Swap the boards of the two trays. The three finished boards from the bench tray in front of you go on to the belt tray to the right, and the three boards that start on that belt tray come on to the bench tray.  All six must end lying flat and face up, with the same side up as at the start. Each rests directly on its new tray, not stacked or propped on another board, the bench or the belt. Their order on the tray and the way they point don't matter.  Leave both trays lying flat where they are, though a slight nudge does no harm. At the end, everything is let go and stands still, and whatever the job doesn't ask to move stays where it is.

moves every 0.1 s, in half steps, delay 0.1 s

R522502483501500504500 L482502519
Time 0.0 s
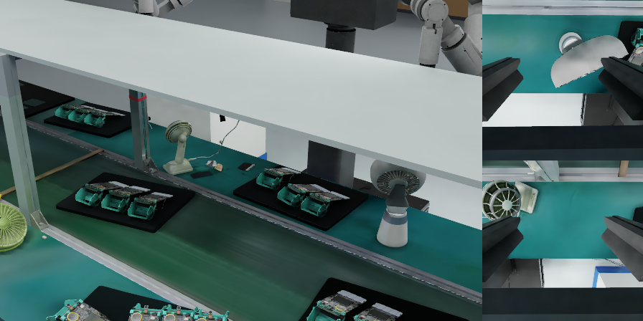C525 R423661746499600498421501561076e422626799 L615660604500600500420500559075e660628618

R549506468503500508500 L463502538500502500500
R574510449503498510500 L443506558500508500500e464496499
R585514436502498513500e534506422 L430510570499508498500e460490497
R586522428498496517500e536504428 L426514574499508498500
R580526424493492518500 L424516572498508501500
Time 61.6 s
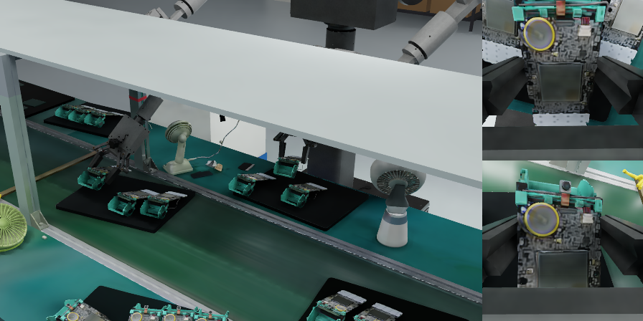C525 R390713667442570458424473559066e437632776 L544712695488595470408500539065e600625659

R521466527502516503490 L549464453498512501490
R521484522500524500490 L562478426498512501490
R523500518499532498490 L567486417498514501490
R521510512499534498490 L568494411499514498490
R520514507499534498490 L567500409499514498490
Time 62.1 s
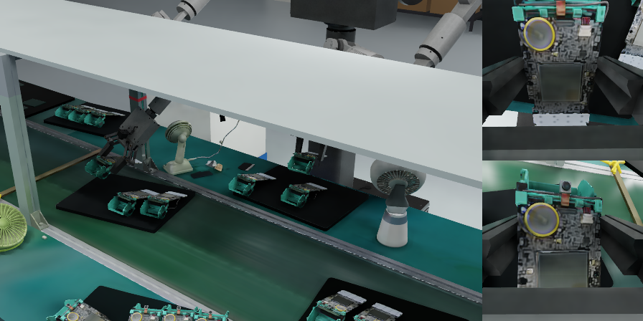C525 R395709674434570471438472574066e442633773 L558704681483594471412499548064e610625641

R512526503499526498490 L562510406500516500490e604502416
R507538500499520498490 L559518405500518500490e616502422
R496550495499510498490 L546538415500514500490
R490556487 L532556423500512500490
R490546493 L513560450500506500490
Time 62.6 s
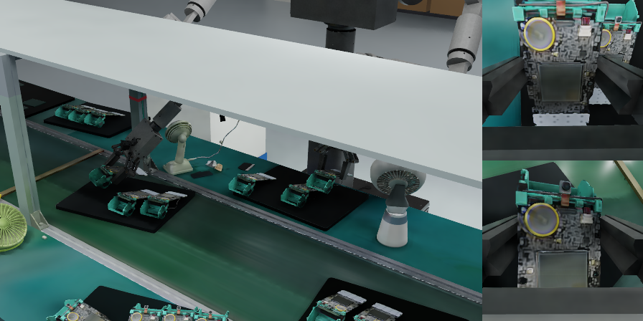C525 R396719674431570483453474584066e454631760 L571710658479594474421500561064e634624622

R494532492 L498558471e532518506
R495524494e530492477 L492544489e521524514
R498518497 L497536492
R498510501500502500514 L495524496
R495502506500502500509 L496518498
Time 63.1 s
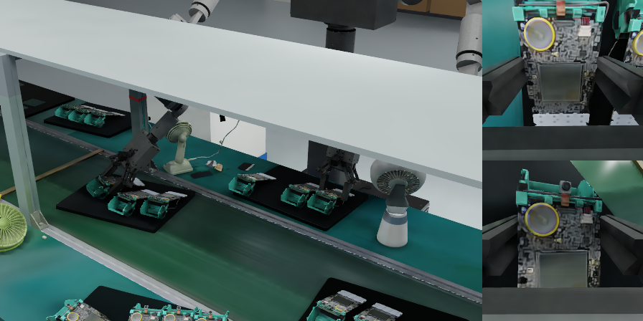C525 R394726673431570483453474584066e460630756 L571722651479594474422500562064e641626621

R497500502500500500508 L499508496500502500514
L501498492500502500510
L501496494500500500509
Le506506505
L504478505e510506503
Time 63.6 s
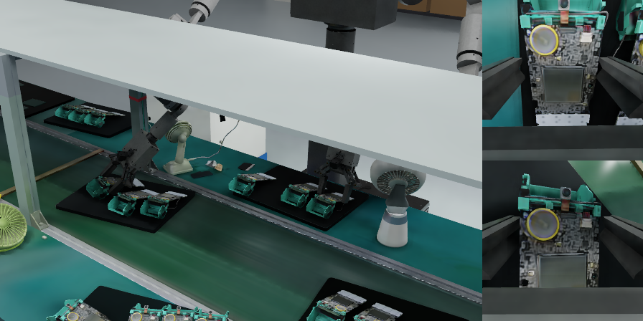C525 R393726673431570483453474585073e461630755 L571723651479594474422500563072e642625620

L510458513
L510446510509506498500
L511442504514510499500
L511444494520512500500e547464459
L511448494523516498500e556460458
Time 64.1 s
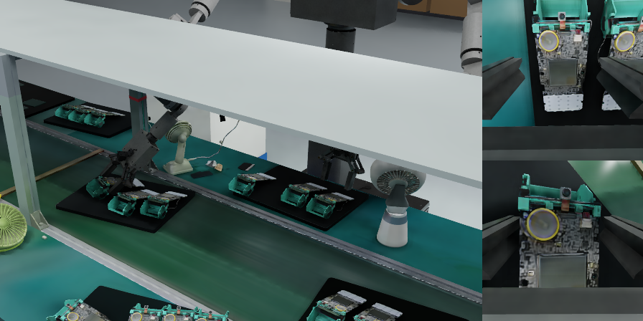C525 R393726673431570483453474585073e461630755 L573711653478596482426496567072e646621616

L514450495526516498500
L515448496526518498500
L519446496524518499500
L522444499523518500500e551460474
L520454500517514500500e542476486
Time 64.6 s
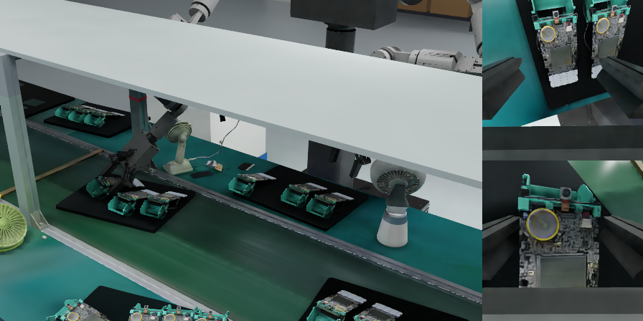C525 R393726673431570483453474585073e461630755 L578698652479597508438481576072e659608605

L518466504514510499500
L508482501507506500500
L502494499
hold
hold
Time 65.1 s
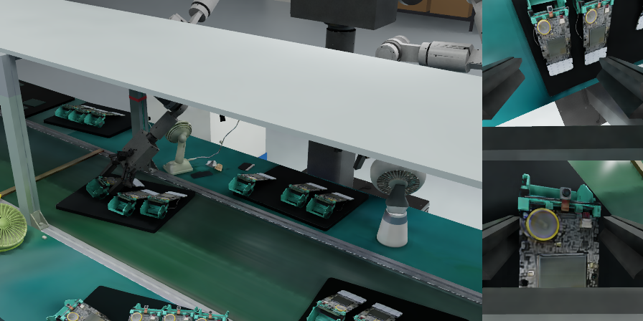C525 R393726673431570483453474585073e461630755 L580691652480596517443474578072e665604603

hold
R510478500
R519454498
R528442504496500495500
R534436509493498490500
R532450523487498482500
R531464531483496478500
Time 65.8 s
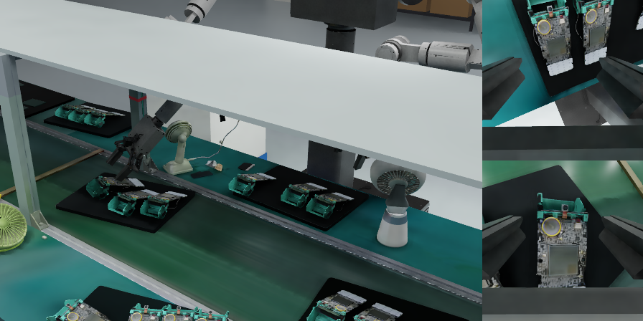C525 R401713673435573479451480585073e452634766 L580691652480596517443474578072e665604603

R523478538483494478500
R521486532483494478500
R510504520491496484500
R500520510496498491500
R496526501
